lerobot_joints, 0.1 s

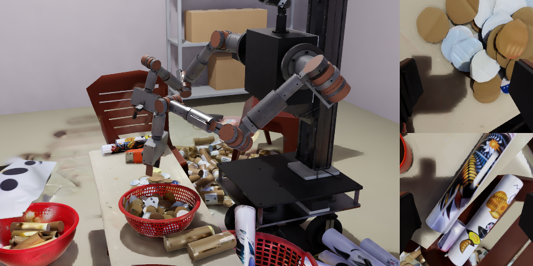R joints -79 52 103 -119 41 115 -21, 463 -453 162, 30 -1 -95, 63 -75 20, 72. L joints -135 -97 144 -66 -33 86 -26, 533 47 116, 9 -19 -98, -62 -78 9, 63. Camera 944 1739 902, -32 -88 -34, -94 34 0
{"right_j1.pos": -79.0, "right_j2.pos": 51.7, "right_j3.pos": 102.6, "right_j4.pos": -119.3, "right_j5.pos": 40.6, "right_j6.pos": 114.6, "right_j7.pos": -20.5, "right_grip.pos": 100, "left_j1.pos": -135.5, "left_j2.pos": -96.8, "left_j3.pos": 143.6, "left_j4.pos": -66.3, "left_j5.pos": -32.7, "left_j6.pos": 86.1, "left_j7.pos": -26.3, "left_grip.pos": 87}

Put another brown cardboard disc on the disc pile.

{"right_j1.pos": -79.0, "right_j2.pos": 51.7, "right_j3.pos": 102.6, "right_j4.pos": -119.3, "right_j5.pos": 40.6, "right_j6.pos": 114.6, "right_j7.pos": -20.5, "right_grip.pos": 100, "left_j1.pos": -133.4, "left_j2.pos": -90.2, "left_j3.pos": 142.0, "left_j4.pos": -79.2, "left_j5.pos": -32.9, "left_j6.pos": 93.1, "left_j7.pos": -31.6, "left_grip.pos": 86}
